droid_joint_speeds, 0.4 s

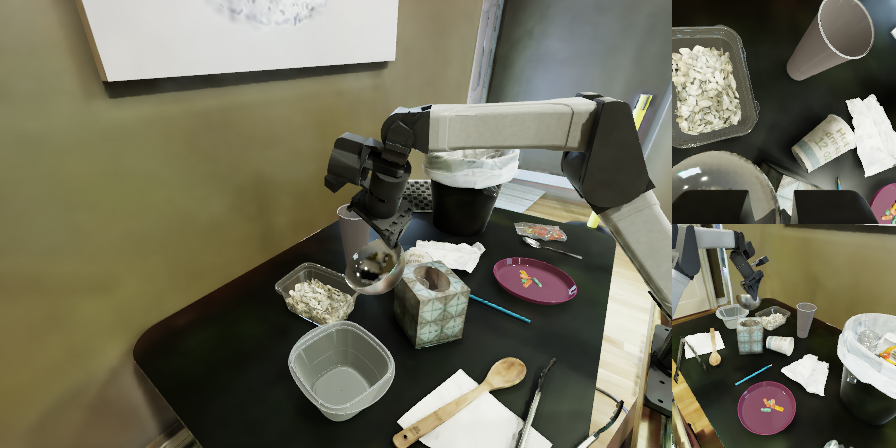R joints 27 132 128 -72 30 23, 442 144 216, 41 -35 -84, -8 -94 34, 4. Camera 138 604 546, 62 -63 -46, -72 -69 -3

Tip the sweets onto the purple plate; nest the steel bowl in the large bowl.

[0.28, -0.21, -0.60, 0.43, 0.16, 0.75, 1.00]
